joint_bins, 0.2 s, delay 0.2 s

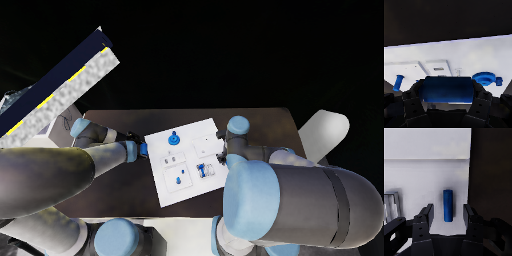R joints -185 -90 143 -142 -90 -24, 348 -147 44, 0 0 -100, 32 -95 0, 41. L joints -176 -84 139 -145 -134 -94, 371 244 99, 6 -69 -72, 99 13 -5, 58. Camera -87 9 934, 57 2 -82, 1 -100 -1

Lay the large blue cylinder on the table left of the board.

128 128 128 128 128 128 123 121 137 117 130 162 121 53
